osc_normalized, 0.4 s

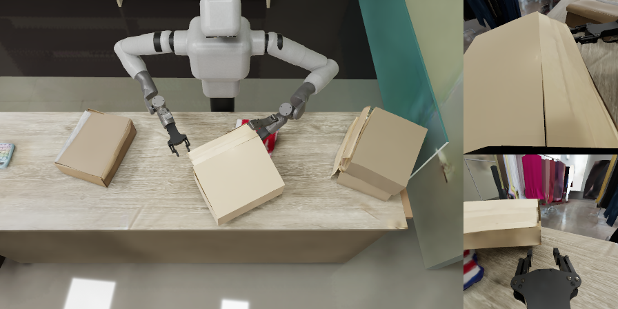R 386 -164 141, 88 46 -13, 46 -89 0, 45. L 378 105 147, 40 -73 -55, -88 -48 0, 3. Camera 1143 53 1573, -46 0 -89, 0 100 0

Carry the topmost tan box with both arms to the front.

[0.000, 0.000, 0.000, 0.000, 0.000, 0.000, -0.25, -0.009, -0.008, -0.003, 0.001, 0.004, -0.006, 1.00]
